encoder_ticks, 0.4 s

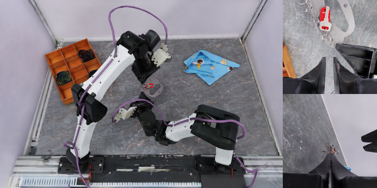R joints 68 106 41 58 45 -60, 284 37 144, 91 40 -8, 24 -38 89, 2. L joints -41 125 138 -89 5 19, 320 29 209, 13 -23 -97, -86 -51 1, 12. Camera -164 2 955, 49 4 -87, 1 -100 -4
2825,3254,2517,2712,2559,1368,2,1586,3465,3621,1031,2103,2259,12

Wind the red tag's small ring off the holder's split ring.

2824,3259,2518,2724,2556,1373,0,1586,3466,3622,1031,2103,2259,12
